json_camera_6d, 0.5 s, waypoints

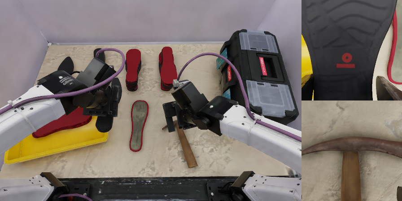R 119 82 644, -12 4 99, 97 -22 13, 90. L -158 39 595, 2 8 100, 100 4 -2, 56. Camera 694, 0 -49 -87
{"right": {"position": [0.119, 0.082, 0.644], "rotation": [-0.224, -0.975, 0.008, 0.967, -0.221, 0.128], "gripper": 0.090}, "left": {"position": [-0.158, 0.039, 0.595], "rotation": [0.042, -0.996, 0.077, 0.999, 0.041, -0.018], "gripper": 0.056}}

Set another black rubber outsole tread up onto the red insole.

{"right": {"position": [0.119, 0.081, 0.645], "rotation": [-0.224, -0.975, 0.008, 0.967, -0.221, 0.128], "gripper": 0.090}, "left": {"position": [-0.074, 0.100, 0.638], "rotation": [0.048, -0.998, 0.031, 0.999, 0.048, -0.023], "gripper": 0.016}}
